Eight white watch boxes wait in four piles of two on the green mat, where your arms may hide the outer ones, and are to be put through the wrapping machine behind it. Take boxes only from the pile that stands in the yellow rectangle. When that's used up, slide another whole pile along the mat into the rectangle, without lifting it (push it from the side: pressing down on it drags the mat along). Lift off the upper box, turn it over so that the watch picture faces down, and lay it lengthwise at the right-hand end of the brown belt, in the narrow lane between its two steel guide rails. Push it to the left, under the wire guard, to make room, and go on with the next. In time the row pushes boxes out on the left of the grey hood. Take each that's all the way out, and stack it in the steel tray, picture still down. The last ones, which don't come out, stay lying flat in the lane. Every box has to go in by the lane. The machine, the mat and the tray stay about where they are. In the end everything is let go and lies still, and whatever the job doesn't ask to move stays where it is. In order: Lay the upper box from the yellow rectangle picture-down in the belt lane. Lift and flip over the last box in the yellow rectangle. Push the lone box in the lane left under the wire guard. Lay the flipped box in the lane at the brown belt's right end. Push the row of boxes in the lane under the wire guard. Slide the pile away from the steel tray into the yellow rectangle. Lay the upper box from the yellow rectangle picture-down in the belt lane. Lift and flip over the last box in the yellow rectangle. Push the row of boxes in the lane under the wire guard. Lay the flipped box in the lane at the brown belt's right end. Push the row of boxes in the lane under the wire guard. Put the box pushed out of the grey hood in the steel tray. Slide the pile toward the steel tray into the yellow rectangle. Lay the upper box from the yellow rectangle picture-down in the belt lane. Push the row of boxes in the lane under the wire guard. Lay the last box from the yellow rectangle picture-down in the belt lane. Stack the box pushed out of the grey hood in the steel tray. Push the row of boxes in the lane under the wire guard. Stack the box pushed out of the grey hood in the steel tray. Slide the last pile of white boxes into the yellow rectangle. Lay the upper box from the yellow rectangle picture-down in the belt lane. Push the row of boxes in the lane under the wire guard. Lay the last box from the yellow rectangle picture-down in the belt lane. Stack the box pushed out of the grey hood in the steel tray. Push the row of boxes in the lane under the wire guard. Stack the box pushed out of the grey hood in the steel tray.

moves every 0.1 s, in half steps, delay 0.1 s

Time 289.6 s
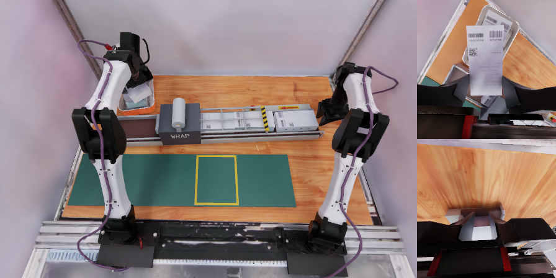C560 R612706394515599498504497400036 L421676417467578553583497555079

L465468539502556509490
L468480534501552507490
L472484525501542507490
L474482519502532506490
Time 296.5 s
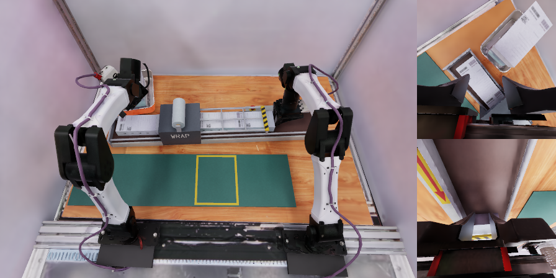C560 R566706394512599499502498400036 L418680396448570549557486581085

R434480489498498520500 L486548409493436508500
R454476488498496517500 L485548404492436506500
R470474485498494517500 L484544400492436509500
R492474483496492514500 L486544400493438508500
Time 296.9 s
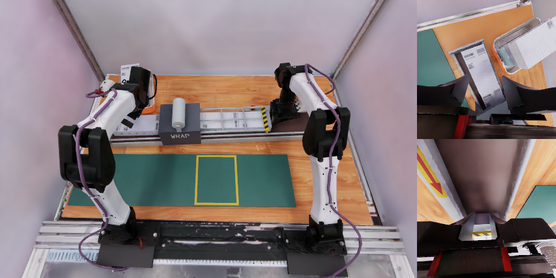C560 R563705394511599499502499400036 L419684387439570536533480592085

R511474481494494512500 L491544399493440508500
R535462480493494508500 L494546413492446506500
R553450480493496503500 L495542427491452508500
R559432481497498500500 L492542458488466507500
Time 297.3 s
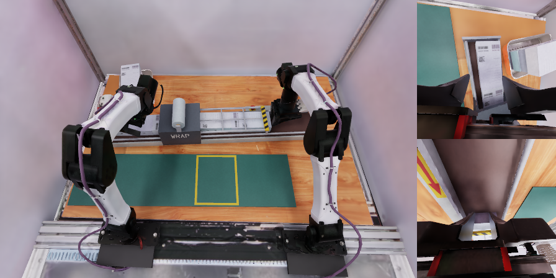C560 R565704393509600497505497400036 L421688379435572524506473596085

R556424480500500497500 L491544482483476508500
R538424461499498496540 L487540500480486511500
R524416453500498497540 L486528508480492511500
R513418459504498499539 L484522500480496511500
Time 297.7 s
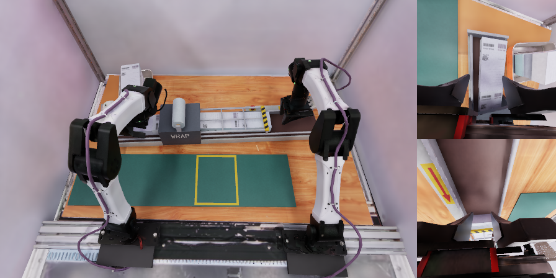C560 R572699392510599496504495400060 L422692380434573518494471596085

R508420455504498499511 L483518485479498512500
R508438452500498500507 L486516476479500512500
R508454450 L484516474479500512500
R506460454 L484516474477500513500
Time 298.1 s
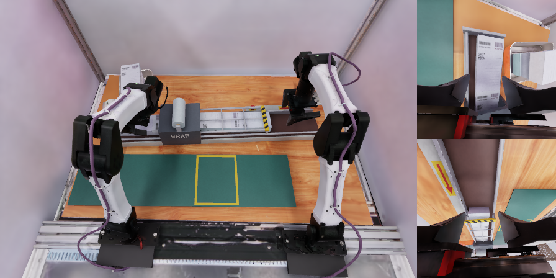C560 R573689389510599500504499400085 L422693382434573518493470595085

R506464459 L484516474477500513500
R505464462 L486514476479500512500
R505464462500500500500 L487508477483500511500
R505464462 L488498482488500507500
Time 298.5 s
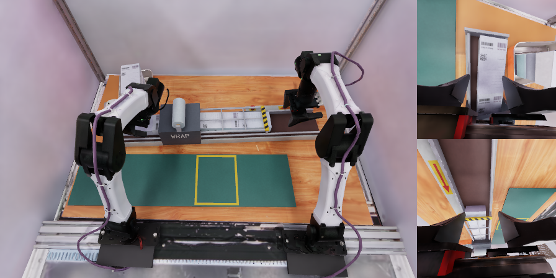C560 R573687386511599499505498400085 L422695381432572513494476597085

R505462465 L493494488494500505500
R503464469 L496496495
R505472471
R504478473
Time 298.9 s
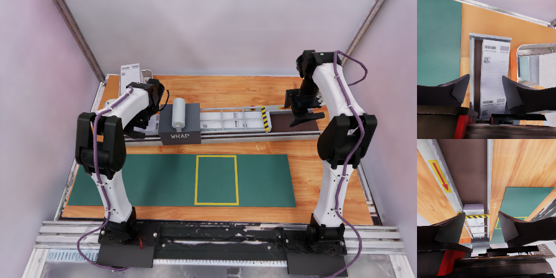C560 R573684385510599499505499400085 L420694379430570511495480598085

R503480475
R504480476
R504480476
R504482479
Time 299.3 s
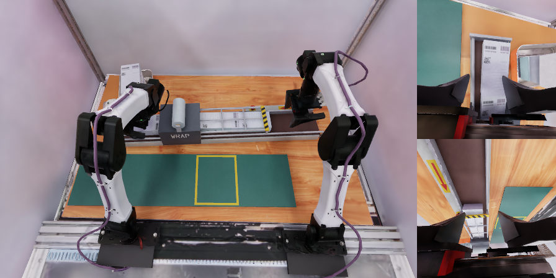C560 R573684383511599499505498400085 L420694379429570510495480598085

R503486487
R503496495
R503504500
R501508502
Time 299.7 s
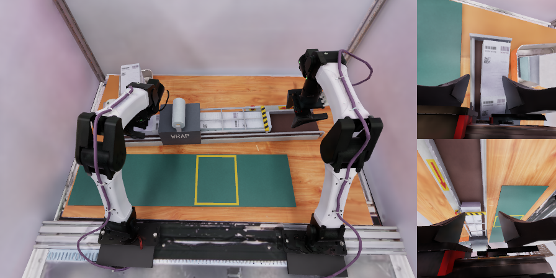C560 R574680381510599499505499400085 L420694379429570510495480598085

R501508502
R500508503
R500506503
R500506503
R500506503
R500506503
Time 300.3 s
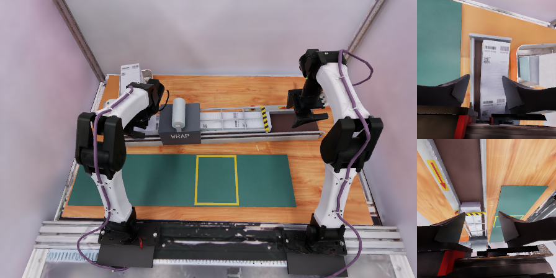C560 R574680381510599499505499400085 L420694379429570511495480598085

R500506503
R500506503
R500506503
R500506503
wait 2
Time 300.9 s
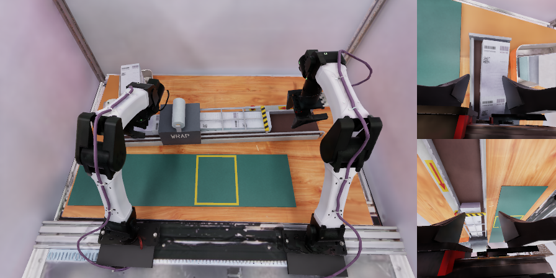C560 R574681381511599498505498400085 L420694379430570511495479598085

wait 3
L503504507502502499500
L505506519503504497500
L504512525
L504516527
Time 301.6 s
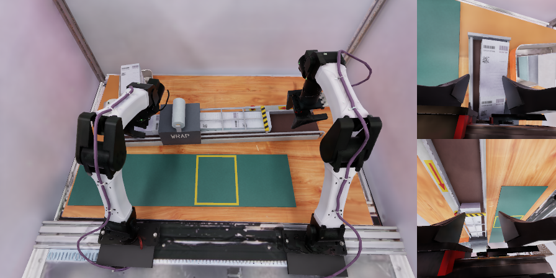C560 R574682381511599498505498400085 L420695380430570512495478598085

L505516529499506498500
L505512532499506498500
L504510530499506498500
L503508529499506498500
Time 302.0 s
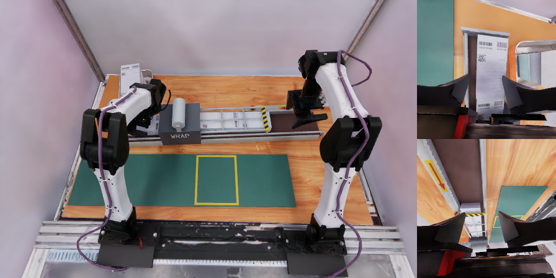C560 R574682381511599498505498400085 L421699383430570512496479598085

L501504520
L498500514
L499498508
L498498507
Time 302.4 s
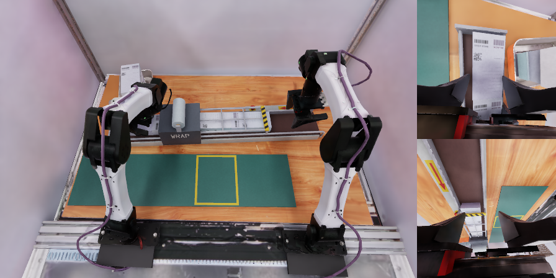C560 R574681381511599498505498400085 L421700385430570513497479598085

L498498507
L498498507
L498498507
L499498506
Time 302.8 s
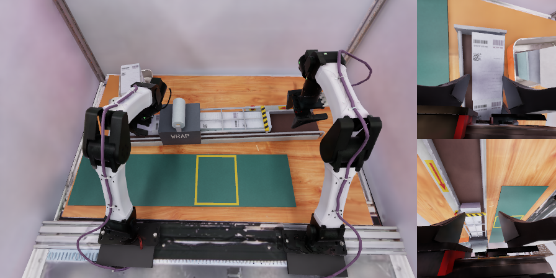C560 R574681381511599498505498400085 L421700386430571513497480598085

hold
hold
L502500496494500499500
L504504492489500499500
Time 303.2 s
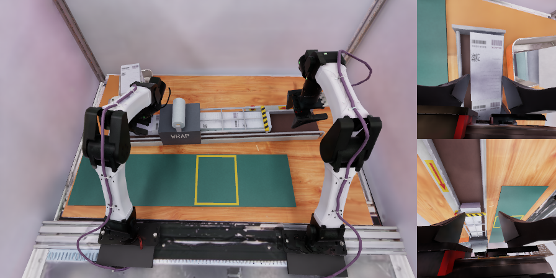C560 R574681381511599498505498400085 L421700387431571513498480598085

L503508487480500498500
L502510480473500499500
L500510477466500499500
L499510473462500500500
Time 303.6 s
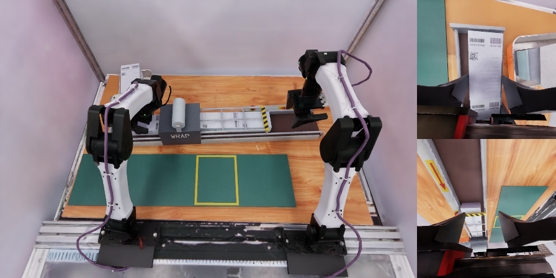C560 R574681381511599499505498400085 L422701387431572509498486599085

L498514476462500500500
L498518478462498500500
L497516484472498500482
L498522488479498499482
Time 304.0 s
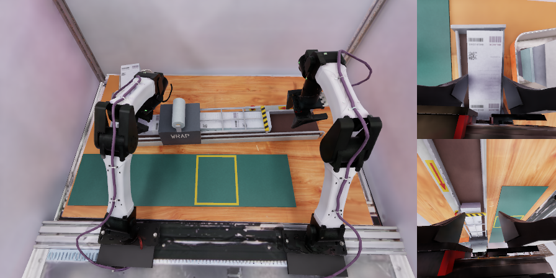C560 R574681381511599499505498400085 L422701388431573499498499600084

L497522487487498500485
L497520490496498501488
L497520490496498501488
L497520490496498501488
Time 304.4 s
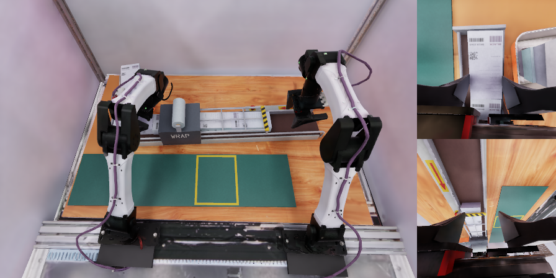C560 R574681381511599499505498400085 L422701388431573497498503600079

L496506488
L494490487498498501490
L495472484501496502490
L495456484
L494436479504498502490
L491416476507498502490
L491400473508498504490
L490384472508500504490
L488380476509502505490
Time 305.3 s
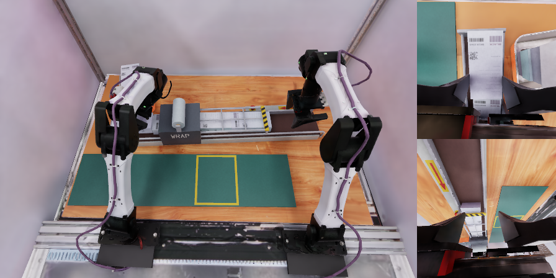C560 R574681381511599499505498400085 L422696387432573497498502600079

L486384476507506505490
L485388494508516507490
L483388514511526507490
L485386533512538506490
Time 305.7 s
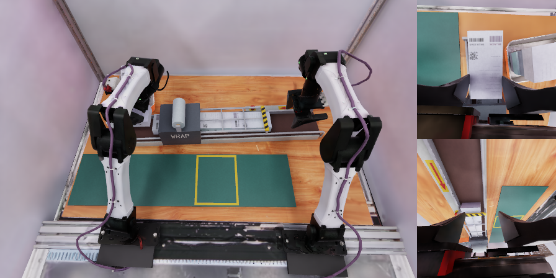C560 R574681381511599499505498400085 L422684388433574503502498600079

L484384544512548506490
L486380555515556506490
L486380563516560507490
L489402563513562507490
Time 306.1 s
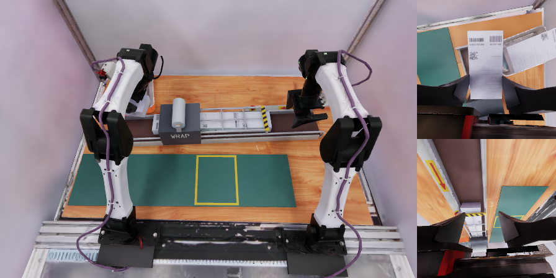C560 R574681381511599499505498400085 L421674395435574518523496597079

L490422564511562507490
L493436565513562507490
L494442566515564506490
L497452569515564506490
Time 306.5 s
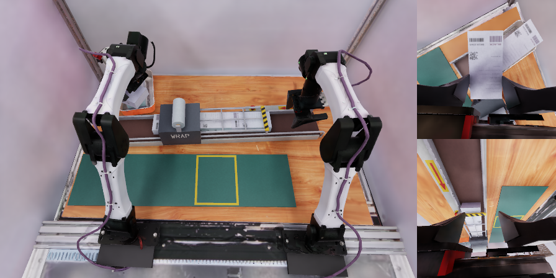C560 R574681381511599499505498400085 L419668403442574535550497587079

L498458574515564506490
L500450580518564506490
L501444581521566506490
L501450574518566506490
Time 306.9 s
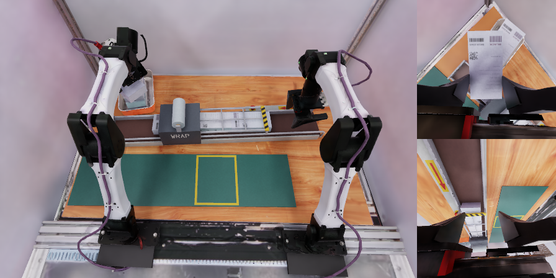C560 R574681381511599499505498400085 L417667412455573551572497569079

L500458570515564506490
L499468565511562507490
L499478565508562507490
L499484560508554507490
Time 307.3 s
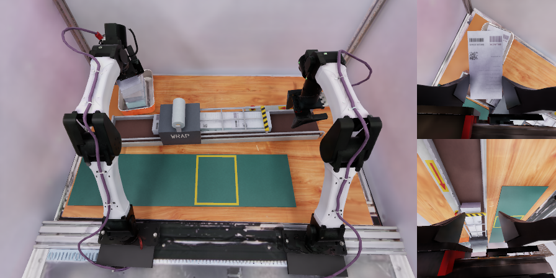C560 R574681381511599499505498400085 L415666418470574560589499546079

L501482553509546505490
L502478544511538504490
L505470537513530503490
L505468535513522500490
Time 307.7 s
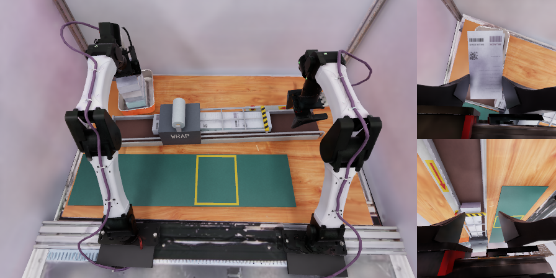C560 R574681381511599499505498400085 L414669424480575563596502528079

L501468530513516500490
L499470531514512499490
L497474528514512499490
L500474523513508497490
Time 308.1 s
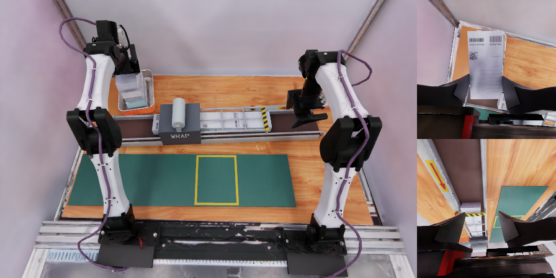C560 R574681381511599499505498400085 L413668427485574565598502521079

L502470522513506497490
L506466521514504499490
L508464519514504499490
L508468517514504499490
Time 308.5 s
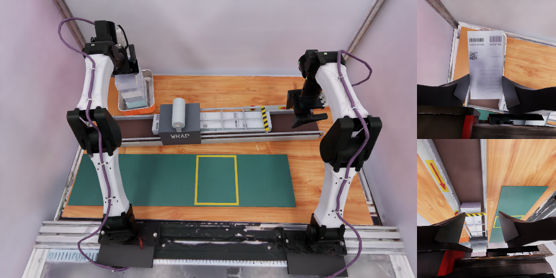C560 R574681381511599499505498400085 L412669428486574565598502519079

L507468515513502497490
L507468515513502497490
L504468515513502500490
L503470513513500500490
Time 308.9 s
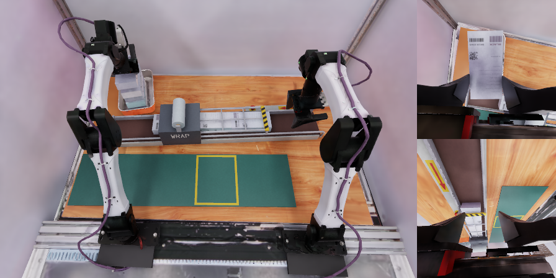C560 R574681381511599499505498400085 L413668428487574566598501518079

L502476509510500500490
L501482504506500501490
L502486499
L502490496
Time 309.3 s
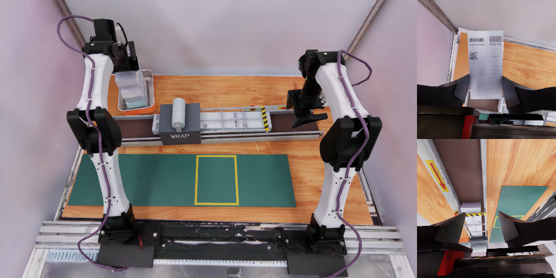C560 R574681381511599499505498400085 L413667430487571569598500518079

L502490496
L499490496
L499490496
L499492496
L501496494
L501500494
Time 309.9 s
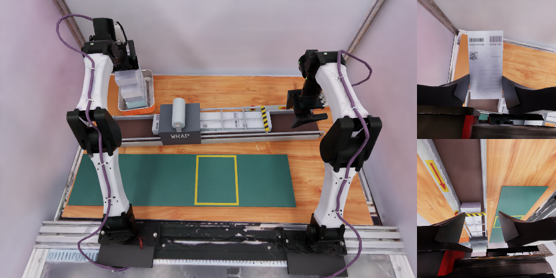C560 R574681381511599499505498400085 L413665430487570570598500518079

L499500493
L501502494
L499502496
L499504498
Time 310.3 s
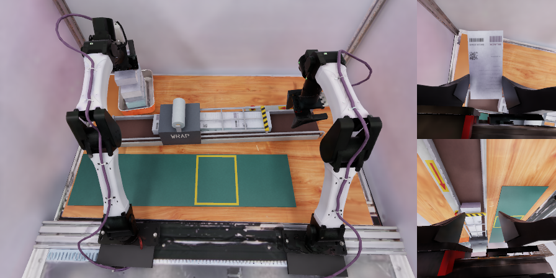C560 R574681381511599499505498400085 L413665430487570570598500518079

L499504498
L499506498
hold
L498504501
